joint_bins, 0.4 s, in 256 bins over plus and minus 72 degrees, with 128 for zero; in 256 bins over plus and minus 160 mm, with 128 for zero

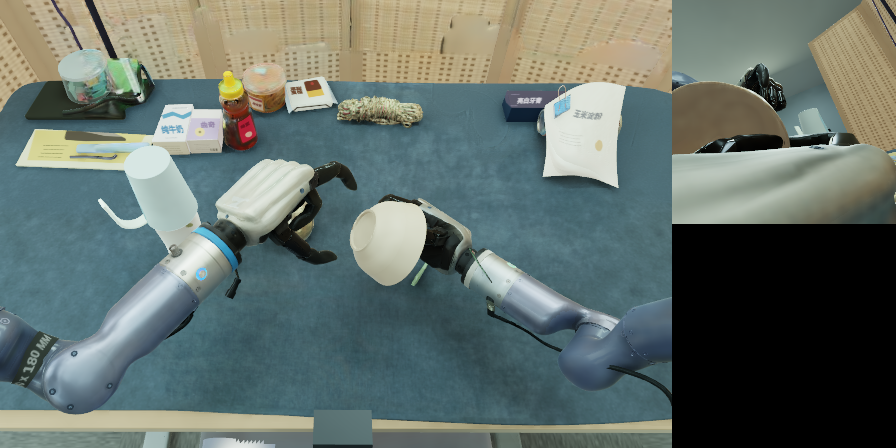R joints 49 -106 -5 -55 -90 64 112, 393 -29 172, -4 82 57, 91 27 -32, 2, tips -9 99 105, -25 109 134, -35 75 101, -46 77 80, -64 76 77. L joints -38 -89 -10 -116 71 70 29, 342 21 232, 5 -82 -57, 88 -24 42, 80, tips 5 76 139, 16 146 146, 28 73 100, 37 82 77, 52 86 66. Camera 3 -3 715, 57 4 -82, 6 -100 -1

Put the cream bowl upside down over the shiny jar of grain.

128 128 128 128 128 128 128 0 128 128 128 128 128 128 128 128 128 128 128 128 128 128 128 124 117 127 137 125 127 130 228 128 128 128 128 128 128 128 128 128 128 128 128 128 128 128
